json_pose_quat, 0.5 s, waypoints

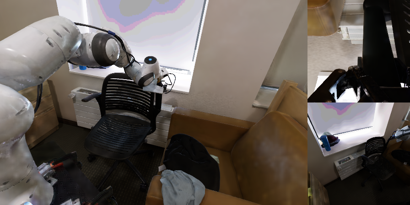R 874 168 51, 58 16 -80, -32 95 -4, 53. Camera 20 -416 523, 71 52 -48, 62 -78 8
{"arm": {"position": [0.874, 0.168, 0.051], "rotation": [0.316, -0.161, 0.935, 0.032], "gripper": 0.053}}

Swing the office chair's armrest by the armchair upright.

{"arm": {"position": [0.868, 0.173, 0.039], "rotation": [0.297, -0.134, 0.945, 0.040], "gripper": 0.013}}
